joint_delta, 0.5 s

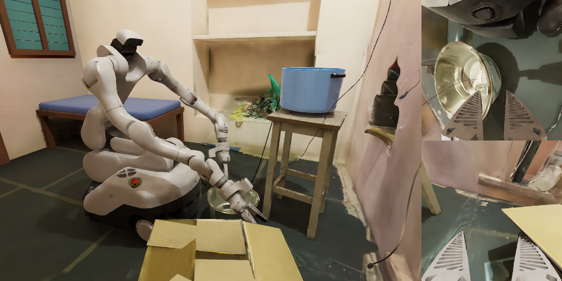R joints -22 -4 -29 -45 19 -20 -23, 735 -183 230, 78 -14 -61, 0 -97 23, 118. L joints 33 54 43 -76 58 -41 -24, 452 220 179, 24 -43 -87, -43 75 -49, 56. Camera 790 -981 899, -32 88 -34, 94 34 0

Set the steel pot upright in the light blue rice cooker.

R452460438374418479425502 L460425537598558505547501
